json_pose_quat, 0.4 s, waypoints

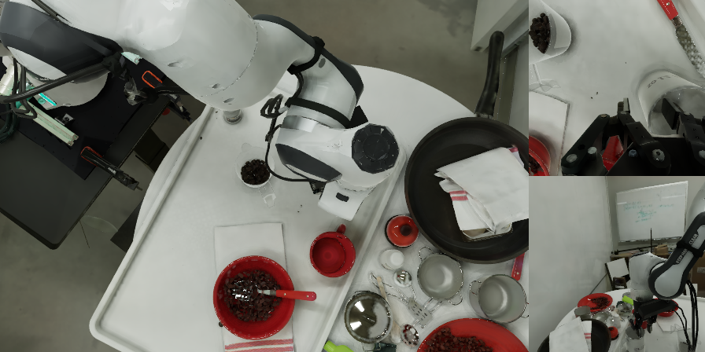R 583 125 88, -2 1 -100, 57 83 -1, 44. Camera 561 -108 1120, -10 15 -98, 82 57 0
{"arm": {"position": [0.583, 0.125, 0.088], "rotation": [0.013, -0.296, -0.955, 0.000], "gripper": 0.044}}

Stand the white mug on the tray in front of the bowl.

{"arm": {"position": [0.584, 0.126, 0.081], "rotation": [0.004, -0.304, -0.953, 0.002]}}
